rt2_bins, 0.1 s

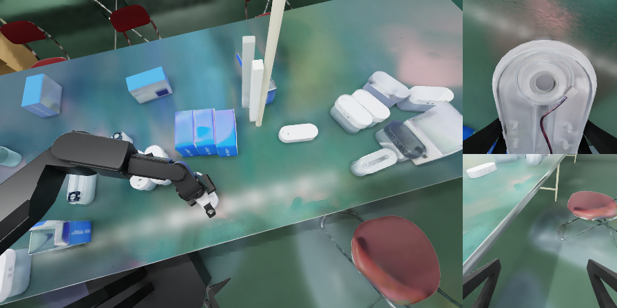R 439 -227 66, 92 1 -38, -1 -100 -4, 99. L 526 120 53, 6 2 -100, -100 2 -6, 63. Camera 586 -48 772, 15 30 -94, 82 -57 -5

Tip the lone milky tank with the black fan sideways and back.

0 128 128 128 128 128 128 2 127 129 133 128 115 129 111
